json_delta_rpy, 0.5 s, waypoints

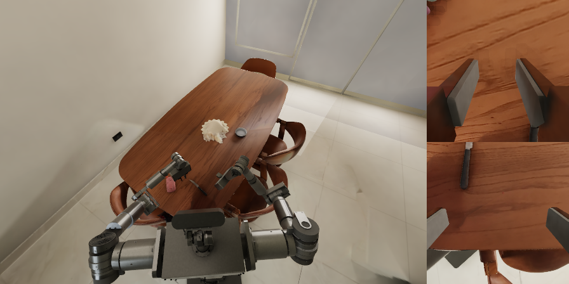R 430 -97 179, 26 29 -92, 74 -67 0, 79. L 542 179 48, -3 -2 -100, 58 -82 0, 27. Camera -106 -49 1295, 62 -2 -78, -6 -100 -3

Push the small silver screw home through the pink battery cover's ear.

{"right": {"position": {"x": -2.3, "y": 2.3, "z": -2.0}, "rotation": {"roll": -0.2, "pitch": -0.1, "yaw": 0.6}, "grip": 1.00}, "left": {"position": {"x": 21.4, "y": -88.7, "z": -2.4}, "rotation": {"roll": 1.4, "pitch": -1.3, "yaw": 20.6}, "grip": 0.32}}
